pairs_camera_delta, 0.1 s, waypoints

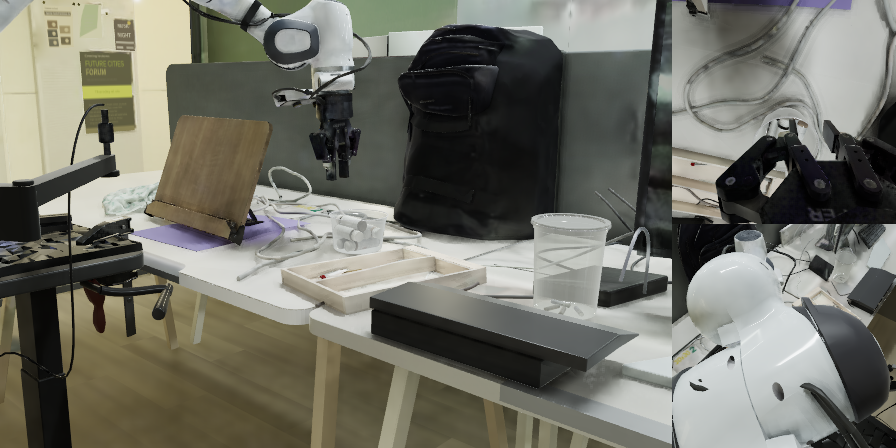R 3 -105 1429, 4 98 19, 64 -17 75, 37. Camera 337, 0 -98 -21

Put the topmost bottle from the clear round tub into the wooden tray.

position x=+23 y=+22 z=-33 rotation rx=+1.6 ry=+3.5 rz=+2.6 grip=+1
